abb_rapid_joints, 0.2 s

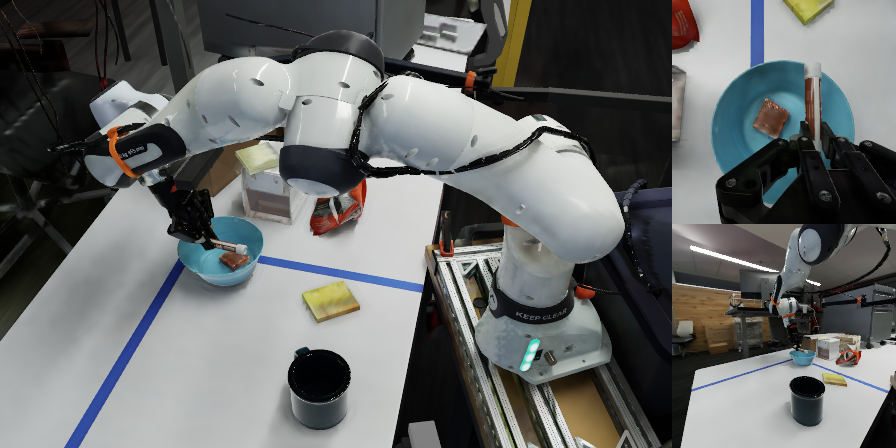R joints 0 60 -42 -77 32 97 -23, 302 523 102, -19 -40 -89, -92 40 1, 17. Camera -671 390 987, 74 -9 -66, -12 -99 0
MoveAbsJ [0.2,59.5,-42.2,-77.5,32.3,97.1,-22.7], vmax, fine, tool0;
g_MoveTo 16.9;

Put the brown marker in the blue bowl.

MoveAbsJ [-4.0,66.5,-40.6,-66.8,30.3,91.9,-22.7], vmax, fine, tool0;
g_MoveTo 0.3;
